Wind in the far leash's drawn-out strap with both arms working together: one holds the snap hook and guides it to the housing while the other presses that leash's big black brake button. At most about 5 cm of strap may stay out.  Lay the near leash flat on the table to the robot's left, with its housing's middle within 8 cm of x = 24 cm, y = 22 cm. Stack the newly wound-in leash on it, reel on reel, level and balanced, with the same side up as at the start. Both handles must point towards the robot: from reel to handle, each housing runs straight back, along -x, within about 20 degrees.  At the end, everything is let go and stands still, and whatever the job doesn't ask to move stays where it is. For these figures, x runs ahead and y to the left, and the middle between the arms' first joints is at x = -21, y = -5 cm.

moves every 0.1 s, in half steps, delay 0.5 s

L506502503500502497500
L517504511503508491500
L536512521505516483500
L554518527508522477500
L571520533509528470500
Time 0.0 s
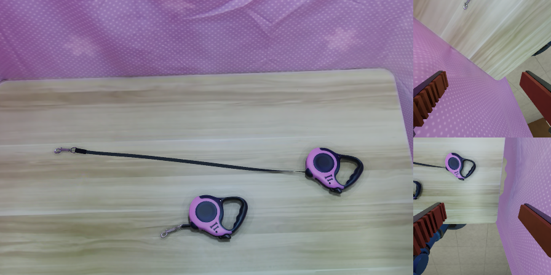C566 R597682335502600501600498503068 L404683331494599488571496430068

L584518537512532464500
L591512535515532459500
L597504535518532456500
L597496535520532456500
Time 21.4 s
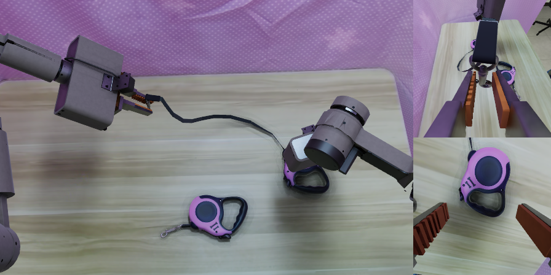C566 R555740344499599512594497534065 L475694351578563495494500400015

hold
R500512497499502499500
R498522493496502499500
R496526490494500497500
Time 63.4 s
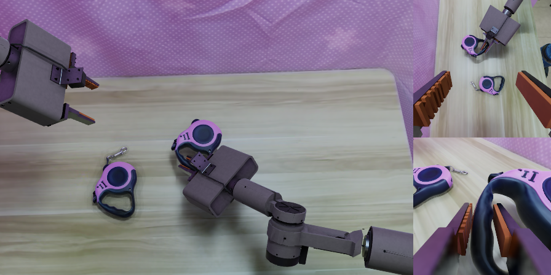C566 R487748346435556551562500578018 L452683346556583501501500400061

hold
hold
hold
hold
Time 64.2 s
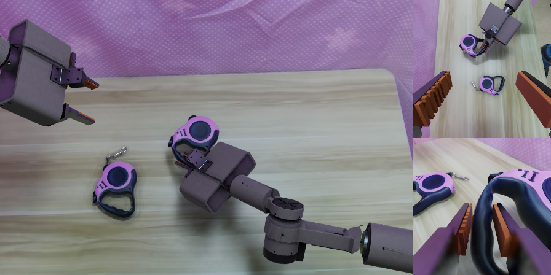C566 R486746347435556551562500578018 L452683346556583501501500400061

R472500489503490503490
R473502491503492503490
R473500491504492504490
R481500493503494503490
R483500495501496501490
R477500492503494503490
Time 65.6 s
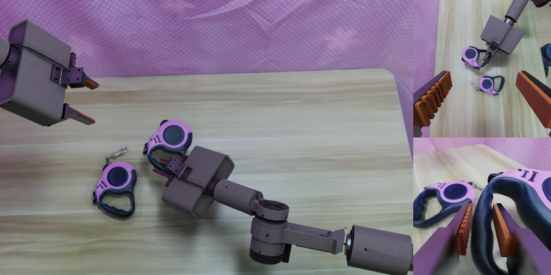C566 R474746343426550545551498586018 L452683346556583501501500400061

R472500489501492504490
R473500491503494503490
R473500488503494503490
R473500488503492503490
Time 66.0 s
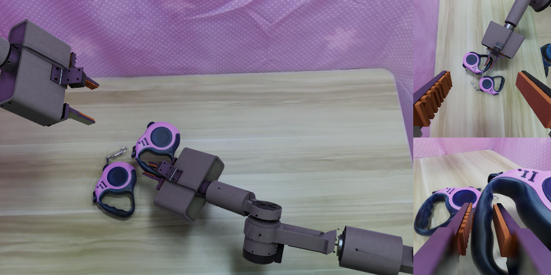C566 R468746341422546542545496589018 L452683346556583501501500400061

R473500488501492501490
R477500489500494503490
R480504486497496500490
R480506483496498496490
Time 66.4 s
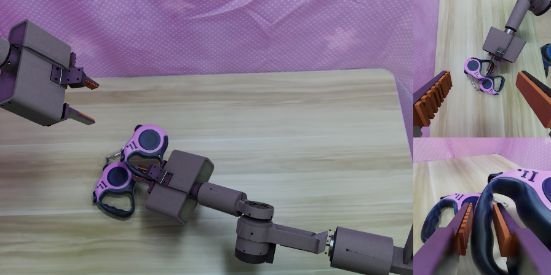C566 R462746339419544538540496591018 L452683346556583501501500400061

R480508478496498493490
R480506478496496493490
R480506481494498494490
R484504485
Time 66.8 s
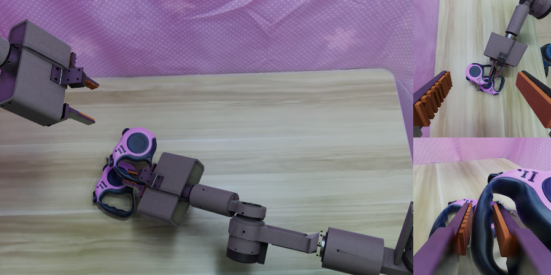C566 R457747336416542535536495593018 L452683346556583501501500400061

R486508483496498496490
R485514480496498493490
R483512478493500493490
R484514479496500493490
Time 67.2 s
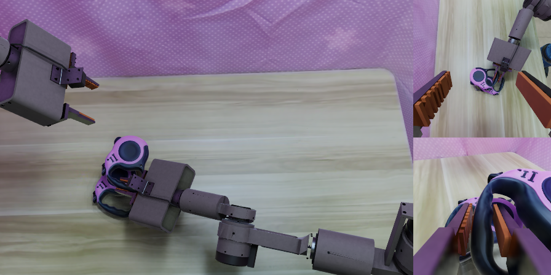C566 R453749332418547531534497594018 L452683346556583501501500400061

R484514479496500493490
R490510485496500496490
R488510486
R488518486
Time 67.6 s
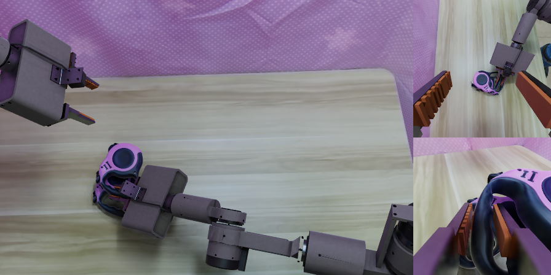C566 R450751328419552529533498594018 L452683346556583501501500400061

R491514486
R496506493499500499515
R499502499499502499515
R499500499500500500507
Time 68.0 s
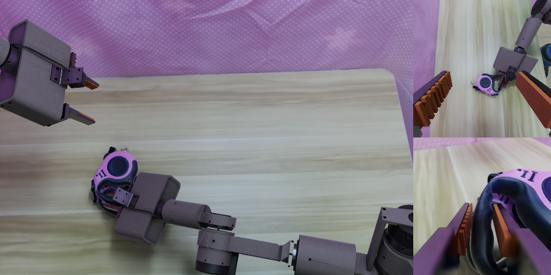C566 R447753325422556528533500594018 L452683346556583501501500400061

hold
hold
hold
R508478497
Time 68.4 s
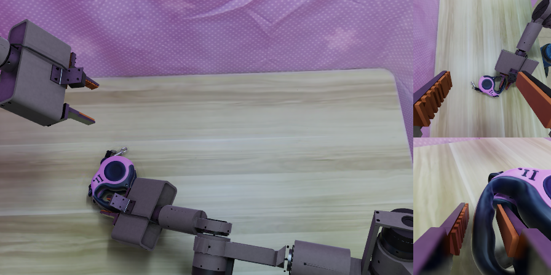C566 R446755323422556527533499594025 L452683346556583501501500400061

R517454494
R531434497500502497500
R540424496499504496500
R552424498498508493510
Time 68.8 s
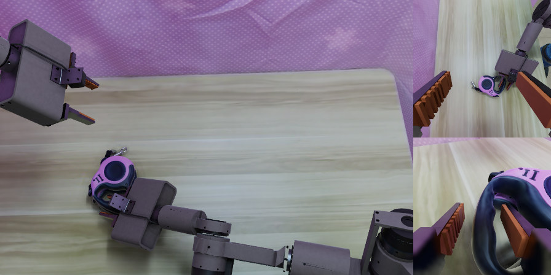C566 R446755323422556528533499594034 L452683346556583501501500400061

R561428497497512489510
R564430497498512487511
R562432496497512489508
R554442499496510490507
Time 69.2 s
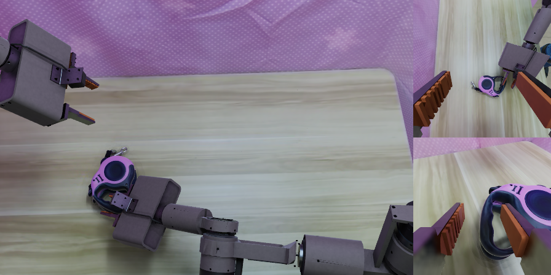C566 R448747321422556527533500594033 L452683346556583501501500400061

R544452501497508492505
R521474501500506494500
R504492501
R500500500
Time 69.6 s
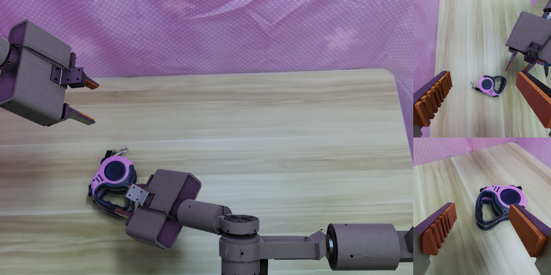C566 R461729319429563532541500591050 L452683346556583501501500400061

hold
hold
hold
hold
